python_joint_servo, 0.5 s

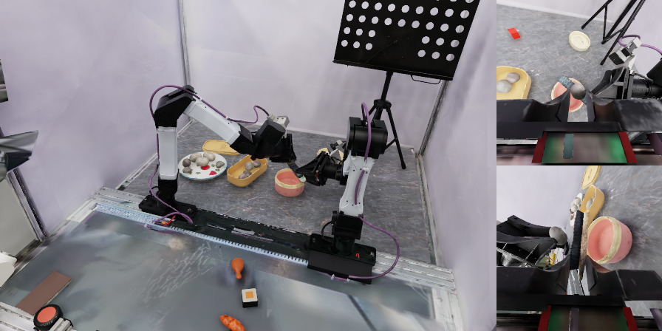R joints 4 92 20 44 -66 42, 246 -119 103, 30 94 -18, 33 -27 -90, 32. L joints -67 96 56 12 -42 -38, 262 -72 154, 87 -34 -36, -24 -92 30, 31. Camera -778 -256 817, 79 26 -56, 32 -95 0
right.servo_j([0.074, 1.598, 0.351, 0.775, -1.145, 0.726])
right.gripper.move(0.032)
left.servo_j([-1.171, 1.676, 0.971, 0.203, -0.733, -0.671])
left.gripper.move(0.031)

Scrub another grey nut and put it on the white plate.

right.gripper.move(0.000)
left.servo_j([-1.174, 1.696, 0.965, 0.209, -0.737, -0.675])
left.gripper.move(0.000)
